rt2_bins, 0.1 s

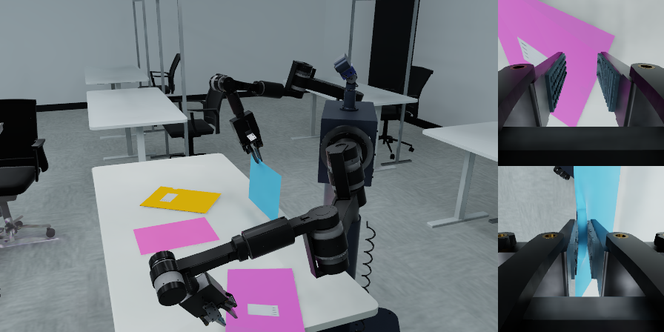R 404 -149 256, -31 -21 -93, 76 53 -37, 8. L 340 609 57, -27 -54 -80, 78 37 -51, 29. Base. Head 0 36. Camera 74 1564 860, 20 -92 -34, -98 -21 0

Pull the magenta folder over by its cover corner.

0 128 128 128 128 128 128 239 128 131 122 134 140 145 166 128 128 128 128 128
